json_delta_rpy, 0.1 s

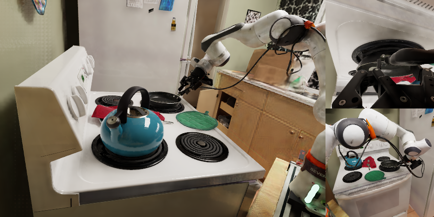R 685 -126 110, 16 69 -71, -97 24 1, 58. Camera 110 793 395, 57 -74 -36, -76 -64 13

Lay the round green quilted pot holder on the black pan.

{"arm": {"position": {"x": -8.9, "y": 0.6, "z": 3.0}, "rotation": {"roll": 1.7, "pitch": 2.2, "yaw": -2.4}}}
